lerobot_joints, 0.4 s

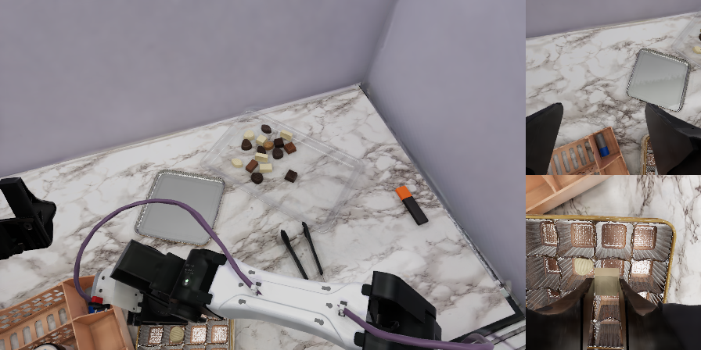R joints 54 125 105 -40 -11 -18, 293 120 93, 14 52 -84, 96 -28 -1, 24. L joints -6 85 88 -29 5 2, 434 251 335, 89 -18 -42, -19 -98 1, 87. Camera 122 -9 765, 50 -18 -85, -33 -94 0
{"right_j1.pos": 53.6, "right_j2.pos": 124.7, "right_j3.pos": 105.0, "right_j4.pos": -39.7, "right_j5.pos": -11.0, "right_j6.pos": -18.0, "right_grip.pos": 28, "left_j1.pos": -6.3, "left_j2.pos": 84.5, "left_j3.pos": 88.4, "left_j4.pos": -28.6, "left_j5.pos": 5.2, "left_j6.pos": 1.8, "left_grip.pos": 100}

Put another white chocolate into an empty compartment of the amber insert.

{"right_j1.pos": 52.6, "right_j2.pos": 124.9, "right_j3.pos": 104.8, "right_j4.pos": -39.5, "right_j5.pos": -11.3, "right_j6.pos": -18.5, "right_grip.pos": 13, "left_j1.pos": -6.3, "left_j2.pos": 84.5, "left_j3.pos": 88.4, "left_j4.pos": -28.6, "left_j5.pos": 5.2, "left_j6.pos": 1.8, "left_grip.pos": 100}
